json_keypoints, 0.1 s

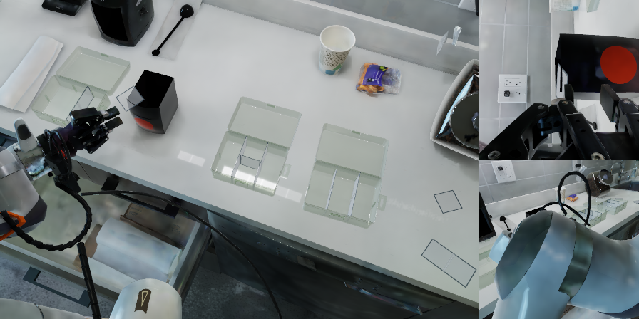R 517 188 102, 66 -74 -8, -9 3 -100, 30. Camera -1 -151 962, 45 4 -89, 9 -100 0
{"arm": {"points": [437.8, 277.0, 111.8, 519.5, 186.8, 127.0, 515.1, 188.5, 76.8]}}

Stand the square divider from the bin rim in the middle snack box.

{"arm": {"points": [446.5, 284.2, 121.0, 526.1, 194.7, 146.9, 526.4, 194.5, 96.6]}}
